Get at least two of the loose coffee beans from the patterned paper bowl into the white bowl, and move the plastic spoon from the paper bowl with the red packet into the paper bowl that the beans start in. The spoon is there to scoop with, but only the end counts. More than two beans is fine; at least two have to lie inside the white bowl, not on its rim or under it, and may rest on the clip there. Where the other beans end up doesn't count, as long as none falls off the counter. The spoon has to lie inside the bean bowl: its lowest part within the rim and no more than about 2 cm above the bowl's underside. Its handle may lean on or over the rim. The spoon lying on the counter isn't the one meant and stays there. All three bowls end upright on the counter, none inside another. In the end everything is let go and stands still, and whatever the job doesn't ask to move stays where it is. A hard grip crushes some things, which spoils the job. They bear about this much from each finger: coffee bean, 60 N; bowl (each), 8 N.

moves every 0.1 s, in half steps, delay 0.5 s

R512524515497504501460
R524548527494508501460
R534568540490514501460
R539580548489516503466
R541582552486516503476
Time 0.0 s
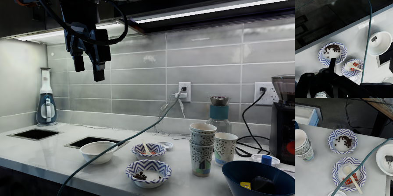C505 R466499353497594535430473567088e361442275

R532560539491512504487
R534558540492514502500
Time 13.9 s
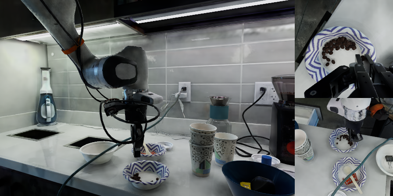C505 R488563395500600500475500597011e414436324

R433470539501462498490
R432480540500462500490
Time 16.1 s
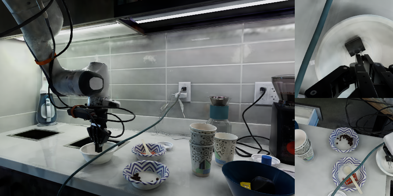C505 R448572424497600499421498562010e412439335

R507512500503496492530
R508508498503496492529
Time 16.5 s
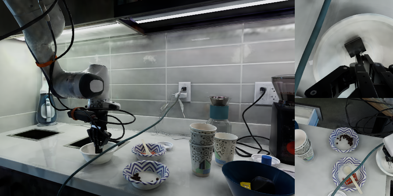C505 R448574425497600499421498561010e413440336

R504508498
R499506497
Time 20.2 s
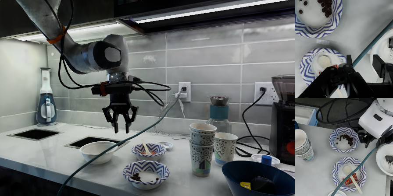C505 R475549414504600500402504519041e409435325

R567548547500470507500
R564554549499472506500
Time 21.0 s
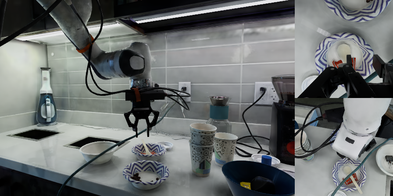C505 R495555420502600501401502488041e423443334

R497522557500488504500
R494518548498490503500
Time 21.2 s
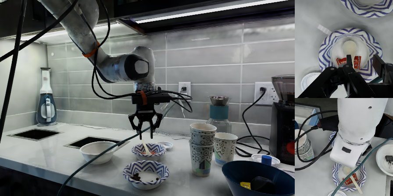C505 R498559423502600500402502481041e427446337

R493516541498494503500
R494514536498494503500
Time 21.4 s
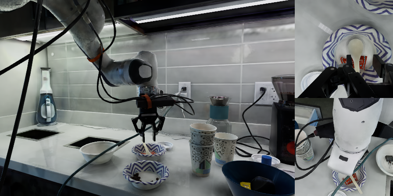C505 R501562427502600500403502477041e430450341

R493512533
R494512532
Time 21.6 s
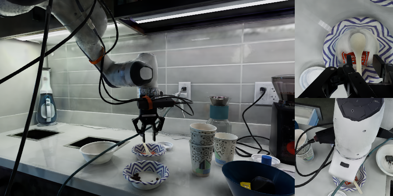C505 R500563430501600501403502474041e431452342

R494514529
R494514529
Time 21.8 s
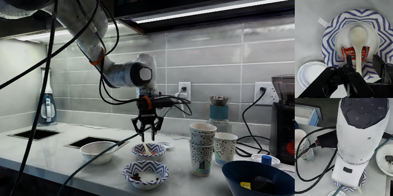C505 R499563432501600501404501473041e431452343

R495514527
R498514522
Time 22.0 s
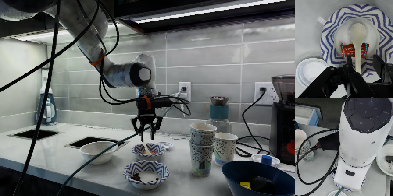C505 R498563434501600501404501472041e431453344

R500514519
R502514515
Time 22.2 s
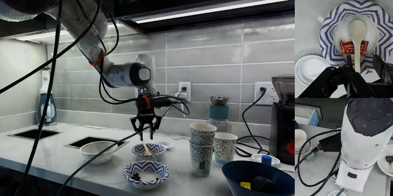C505 R497563435501600501404501472041e431453345

R503514514
R503514514
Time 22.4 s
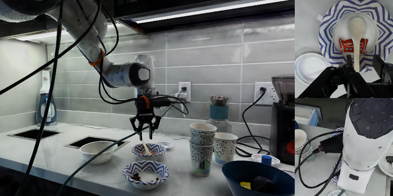C505 R497563436501600501404501471041e431453345

R503514514
R503510511
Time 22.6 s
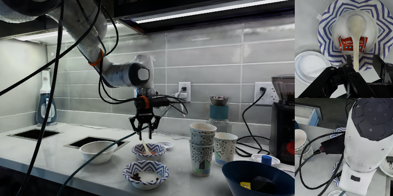C505 R496563437501600501404501471041e431454346

R503506507
hold
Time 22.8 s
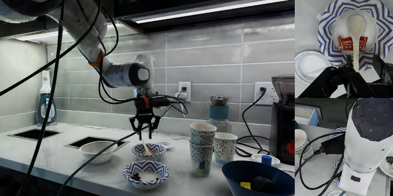C505 R496563437501600501404501471041e431454346

hold
R498496499
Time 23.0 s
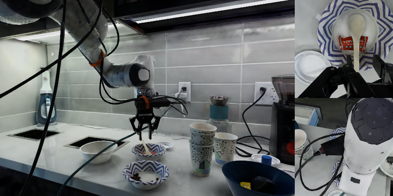C505 R496564438500600500404500471041e431455346

R497496498
R498498496
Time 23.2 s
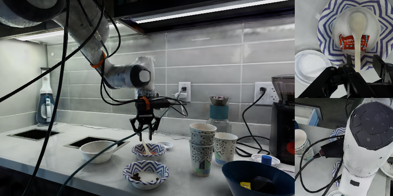C505 R496565439500600500404500471041e432456347

R498498496
R498498496
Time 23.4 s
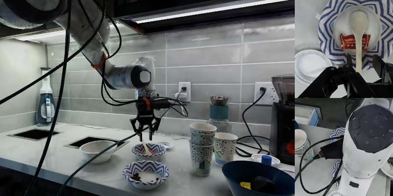C505 R497566439500600500404500471041e432456348

R498498496
R498498496
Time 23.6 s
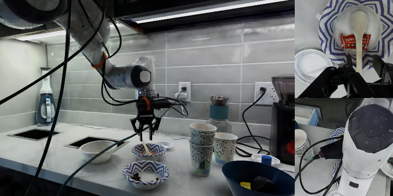C505 R497565439500600500404500471041e432456348

R498498496
R497516493500500500488
R498532492500498500488
R498534492500498500491
R500540496
R504542498
R506542499504496498500
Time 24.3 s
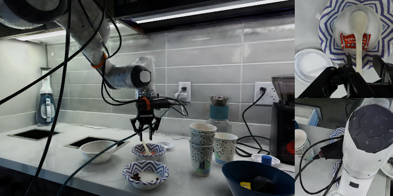C505 R497566439500600500404500471038e432457348

R507540500
R507536500
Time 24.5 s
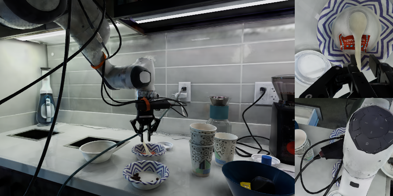C505 R496567439499600499404499471029e433457348

R509534501
R509532501
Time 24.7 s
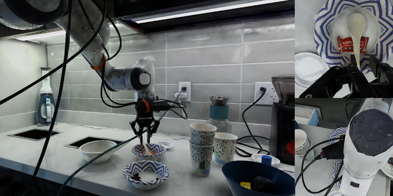C505 R496568438499600498404498471029e433457348

R510532499
R508530498
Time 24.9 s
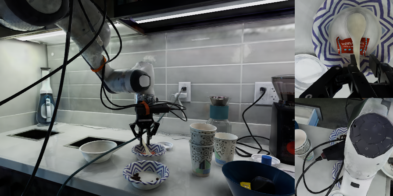C505 R495571438499600498405499470029e433458348

R508526498
R508522498
